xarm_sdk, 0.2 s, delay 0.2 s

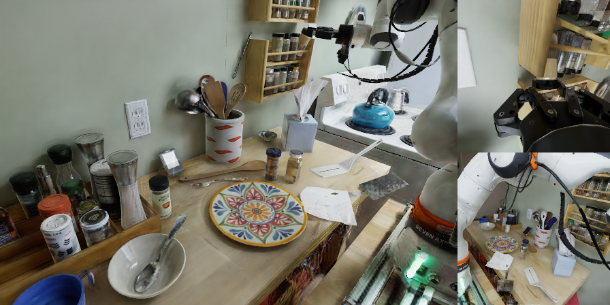R 640 -429 452, 87 49 6, -48 87 -13, 52. Camera 24 616 467, 64 -62 -46, -69 -73 3
arm.set_servo_cartesian([639.9, -429.2, 452.1, -66.1, 81.7, -37.2])
arm.set_gripper_position(495)

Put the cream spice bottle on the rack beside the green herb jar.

arm.set_servo_cartesian([655.6, -433.6, 443.5, -153.4, 82.8, -124.5])
arm.set_gripper_position(115)
